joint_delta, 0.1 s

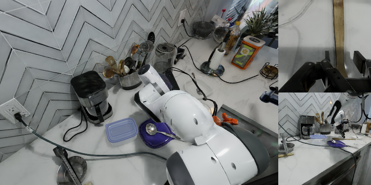R joints 9 30 -31 -96 -15 118 -74, 591 -297 35, -22 -45 -87, -89 45 0, 46. Camera 245 192 782, 53 -39 -75, -60 -80 0

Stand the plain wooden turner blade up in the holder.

R503508498489493522509499
